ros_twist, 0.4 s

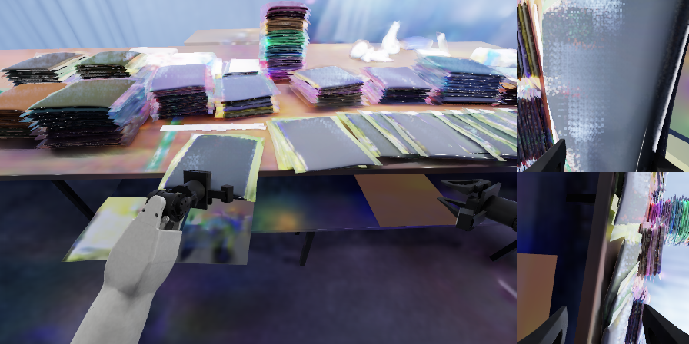R 551 -459 67, 85 40 -34, 31 15 94, 54. L 611 215 51, 83 -19 -52, -52 6 -85, 49. Base. Head 0 44. Camera 158 56 513, 73 1 -68, 0 -100 -2

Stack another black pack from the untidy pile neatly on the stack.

right_twist: {linear: {x: 0.000, y: 0.000, z: 0.000}, angular: {x: 0.00, y: 0.00, z: 0.00}}
right_gripper: {position: 0.054}
left_twist: {linear: {x: -0.105, y: -0.001, z: 0.006}, angular: {x: 0.01, y: -0.01, z: -0.01}}
left_gripper: {position: 0.050}
cmd_vel: {linear: {x: 0.000, y: 0.000}, angular: {z: 0.000}}
head: {pan: 0.00, tilt: 0.00}
